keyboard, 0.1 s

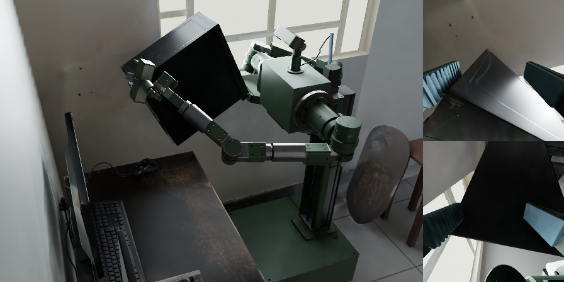R 106 1034 1969, -87 -34 -35, 34 10 -94, 86. L -310 785 1632, -40 13 91, 31 -91 27, 86. Camera 1201, 0 56 83, 100 0 0

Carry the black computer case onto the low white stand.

R> x1 L> a2 f1 w1
